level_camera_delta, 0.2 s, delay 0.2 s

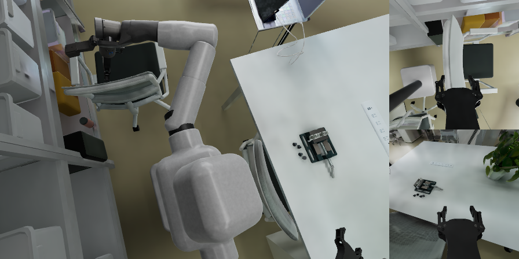R 550 808 -205, 68 57 46, 55 1 -83, 72. L -386 821 464, -40 92 -6, -16 0 99, 72. Camera 1041, 0 97 24, 100 0 0

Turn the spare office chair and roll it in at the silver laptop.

L489504494500499497500
